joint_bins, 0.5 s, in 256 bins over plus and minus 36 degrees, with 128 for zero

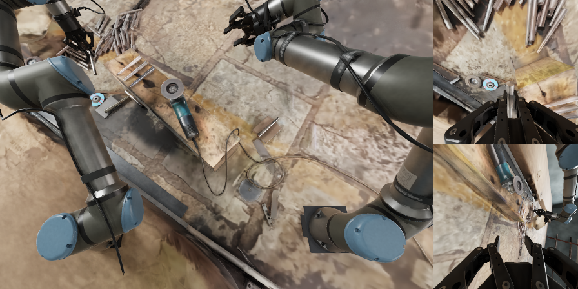R joints -65 -125 -82 -28 127 -133, 703 -57 342, 12 76 -64, 10 64 77, 60. L joints -67 -158 -18 -113 92 2, 781 619 185, -29 -11 -95, 35 -94 0, 17. Camera 76 -5 873, 33 0 -94, 0 -100 0

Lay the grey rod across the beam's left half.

128 128 128 128 128 128 176 119 128 128 131 136 152 1
